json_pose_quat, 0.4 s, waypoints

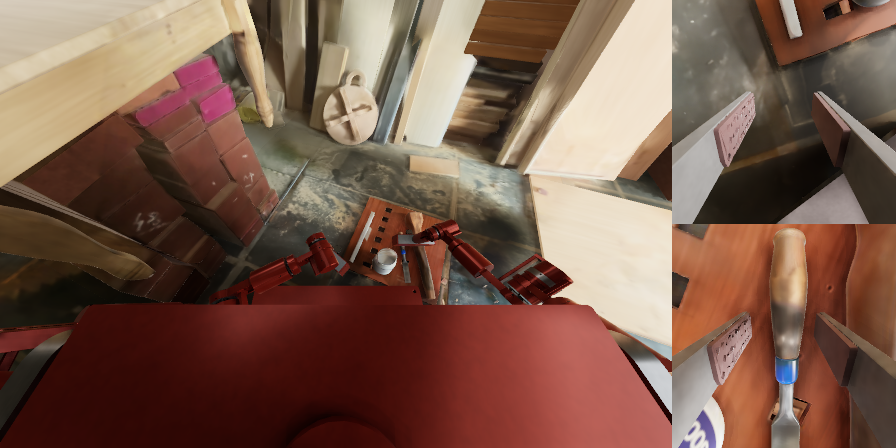R 542 -337 62, 34 -1 -94, -2 -100 1, 50. L 398 13 180, 16 -15 -98, -68 -73 0, 45. Base. Camera 115 2 928, 53 0 -85, 0 -100 0
{"right": {"position": [0.542, -0.337, 0.062], "rotation": [0.004, 0.985, -0.008, 0.174], "gripper": 0.050}, "left": {"position": [0.398, 0.013, 0.180], "rotation": [0.039, 0.925, -0.365, 0.101], "gripper": 0.045}, "base": [0.000, 0.000, 0.000]}

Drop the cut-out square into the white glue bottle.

{"right": {"position": [0.542, -0.337, 0.085]}}
